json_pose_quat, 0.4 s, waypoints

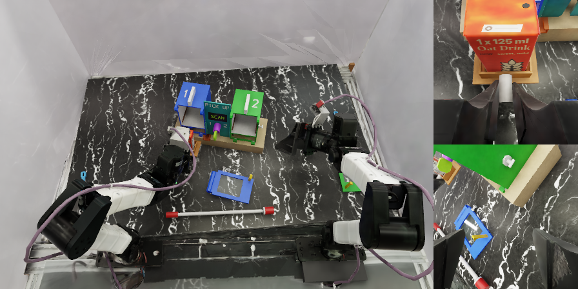R 312 -199 131, 59 69 -42, 41 -70 -58, 89. L 312 143 80, 87 -19 -45, -23 -97 -3, 15. Camera -184 18 967, 51 1 -86, -2 -100 -3
{"right": {"position": [0.312, -0.199, 0.131], "rotation": [0.380, -0.839, -0.073, -0.382], "gripper": 0.089}, "left": {"position": [0.312, 0.143, 0.080], "rotation": [0.047, 0.845, -0.104, 0.522], "gripper": 0.015}}

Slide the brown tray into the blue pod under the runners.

{"right": {"rotation": [0.379, -0.841, -0.073, -0.379]}, "left": {"position": [0.328, 0.134, 0.108], "rotation": [0.064, 0.813, -0.096, 0.570], "gripper": 0.000}}
